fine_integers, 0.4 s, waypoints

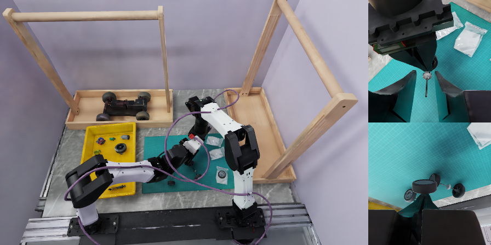R 309 -128 95, -9 5 -99, -57 -82 1, 1. L 286 -110 116, 71 -60 -36, -69 -70 -19, 29. Camera -156 -49 972, 57 -3 -82, -5 -100 1
30920,-12827,9475,-29764,9314,1577,108,28582,-10996,11560,21412,-10514,15845,2863

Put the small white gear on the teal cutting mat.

30947,-12742,9472,-29720,9285,1587,0,28457,-11153,11484,21323,-10632,15774,0
